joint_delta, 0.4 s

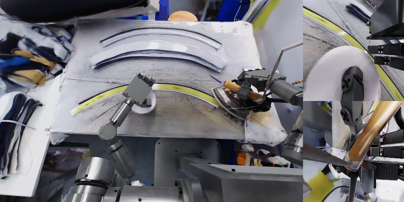R joints -70 112 -147 118 139 114 23, 383 -157 130, -49 5 -87, -73 52 44, 29, tips -61 -70 134, -65 -106 129, -38 -117 124, -6 -89 61. L joints -64 -94 -127 128 -85 -63 -87, 405 336 68, 5 14 -99, 100 -7 4, 37, tips -56 86 125, -69 146 128, -33 139 122, -11 105 32. Camera 124 260 747, 33 3 -94, 4 -100 -2

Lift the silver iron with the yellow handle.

R507586503365476445537471t499500501i500500500m500501499r500500500 L488546391452444508486498t500500500r500500500
